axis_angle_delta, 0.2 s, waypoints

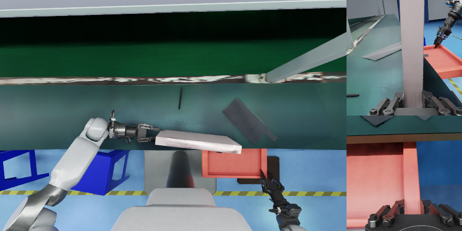R 32 -425 -39, 58 0 -82, -1 -100 0, 28. L 230 80 41, -9 -95 -29, -99 12 -8, 30. Camera 296 0 849, 2 4 -100, -1 -100 -4

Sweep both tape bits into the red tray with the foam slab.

right position: -0.3 0.0 0.0; rotation: 0.31 -0.24 0.92 0.7; gripper: 0.0
left position: -1.9 0.1 -0.2; rotation: 0.86 0.33 -0.39 1.0; gripper: 0.0
